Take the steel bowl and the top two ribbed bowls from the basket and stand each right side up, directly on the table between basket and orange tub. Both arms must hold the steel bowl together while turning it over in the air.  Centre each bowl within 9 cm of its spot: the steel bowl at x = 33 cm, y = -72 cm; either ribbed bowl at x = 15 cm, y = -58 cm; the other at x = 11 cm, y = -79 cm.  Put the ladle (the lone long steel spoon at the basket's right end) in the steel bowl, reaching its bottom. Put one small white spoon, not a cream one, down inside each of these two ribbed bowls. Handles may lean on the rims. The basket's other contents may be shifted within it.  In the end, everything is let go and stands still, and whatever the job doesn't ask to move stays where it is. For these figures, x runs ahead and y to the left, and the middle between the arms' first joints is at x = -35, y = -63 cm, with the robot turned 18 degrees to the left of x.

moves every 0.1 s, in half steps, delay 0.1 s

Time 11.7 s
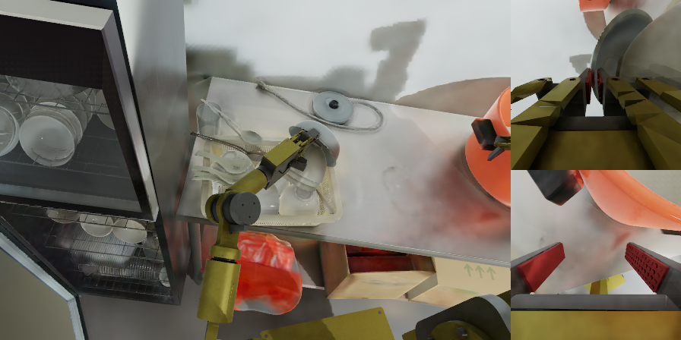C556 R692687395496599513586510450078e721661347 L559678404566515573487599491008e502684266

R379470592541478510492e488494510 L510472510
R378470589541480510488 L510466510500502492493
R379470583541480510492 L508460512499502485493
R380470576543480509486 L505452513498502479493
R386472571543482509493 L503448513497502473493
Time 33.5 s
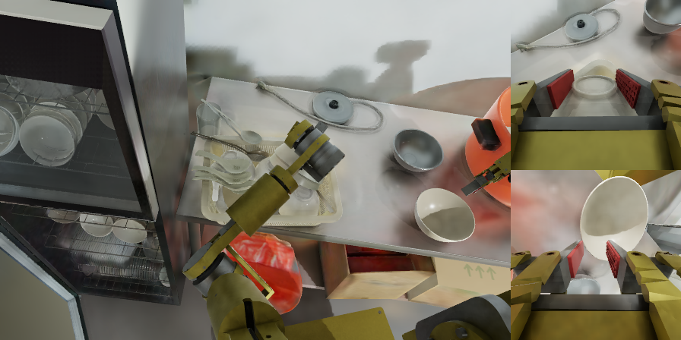C556 R672701382466593491417465457034e736665340 L567698413535574557580508440060e496660305

R432490525511504527506 L496446497515500485490
R429490526510504529506e466532468 L498434500515500489490
R430488524510504529507e460534467 L510410510505494487490e515492515
R428486524510504529500 L519394516493490482490e536470546
R436482524511504527505 L527380518487484473490
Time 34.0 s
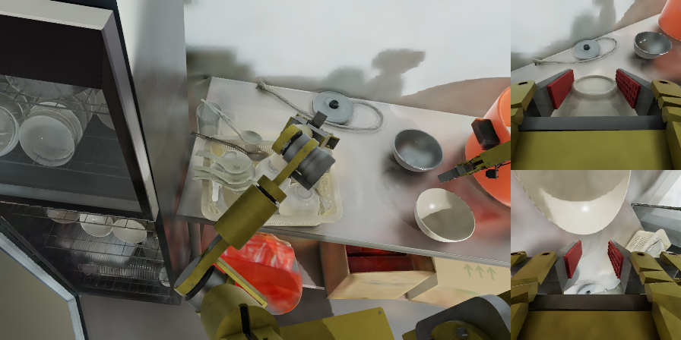C556 R654698389443582502426450455040e729672333 L567681414542564565583502444060e494662301

R440478524511506527500 L523380515482478468490
R442472525511506527500 L520408512474472458490
R445470521510504529500 L516434511467466450490
R450464523512504529500e461522463 L510472510461460443490
R454462523513506527500e456520465 L508496510456456436490
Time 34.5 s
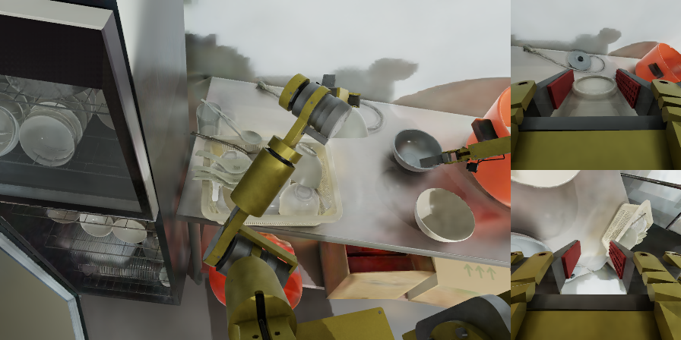C556 R638691396424564513439437451043e723677324 L572657417549561562587458473060e505655311

R454456523510506529500 L512516500450456435490
R457454522510504529500 L520524494448456436490e525520487
R461452523512504529500 L528534485447456438490e519526479
R463454521512506529500 L529544477445458440490
R470462518510506522500 L538548473445460440490
